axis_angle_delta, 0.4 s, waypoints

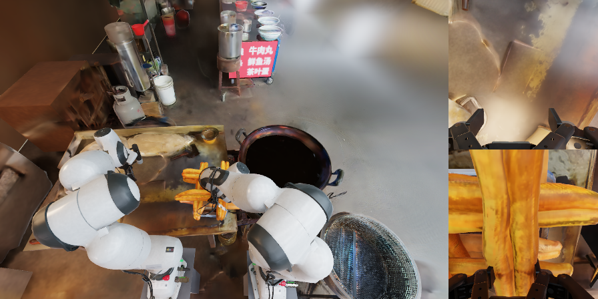R 328 61 159, 1 46 -89, -100 1 0, 52. L 406 504 232, -1 1 -100, -85 -53 0, 90. Camera -120 -38 1156, 62 2 -78, 4 -100 0

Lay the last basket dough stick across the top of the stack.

right position: 0.0 0.0 0.0; gripper: 9.0
left position: 0.0 0.0 0.0
